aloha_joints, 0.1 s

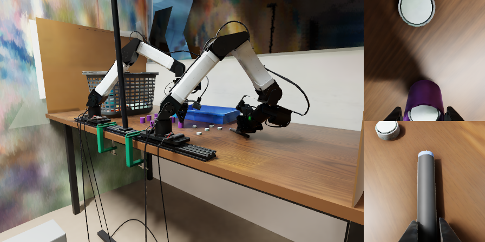R joints -43 132 79 -56 -51 -108, 334 -382 14, 38 70 -60, 86 -51 -5, 14. L joints -54 130 103 -60 1 -1, 257 -112 44, 1 -3 -100, -81 -58 1, 28. Camera -519 -792 242, 74 64 -20, 66 -75 0
[-0.950, 2.272, 1.790, -1.051, 0.016, -0.012, 0.29, -0.748, 2.296, 1.379, -0.973, -0.887, -1.890, 0.14]

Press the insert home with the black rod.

[-0.954, 2.268, 1.782, -1.048, 0.008, -0.015, 0.40, -0.749, 2.219, 1.402, -1.030, -0.882, -1.884, 0.00]
